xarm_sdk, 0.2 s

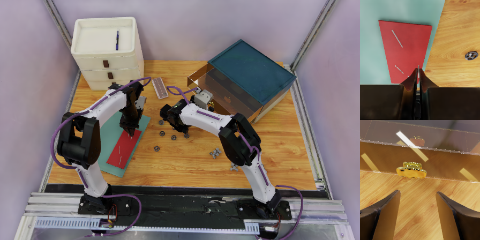R 375 -91 107, 69 -64 -34, -66 -75 6, 57. L 290 227 68, 4 1 -100, -18 -98 -2, 1. Camera -164 1 957, 51 2 -86, 3 -100 -1
right.set_servo_cartesian([375.1, -91.3, 107.4, 169.5, -69.7, -31.6])
right.set_gripper_position(568)
left.set_servo_cartesian([290.0, 227.2, 67.8, -178.9, -2.3, -10.6])
left.set_gripper_position(5)

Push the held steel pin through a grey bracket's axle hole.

right.set_servo_cartesian([374.9, -76.7, 133.3, 184.2, -71.0, -38.8])
right.set_gripper_position(577)
left.set_servo_cartesian([290.1, 187.6, 83.3, -190.2, -3.4, -4.5])
left.set_gripper_position(0)
